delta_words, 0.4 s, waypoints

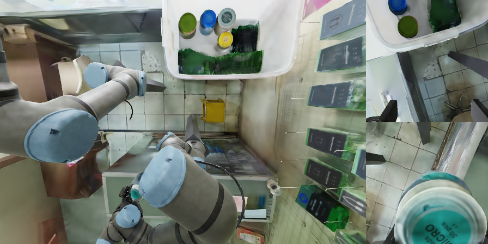R -312 711 -550, 0 100 0, 37 0 -93, 86. L -228 506 401, 0 100 0, -26 0 -97, 87. Camera 1257, -5 98 -20, 100 6 0

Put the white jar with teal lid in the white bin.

R right 36 up 92 away 131 cw 21 close 26 L right 0 tipaway 0 open 1
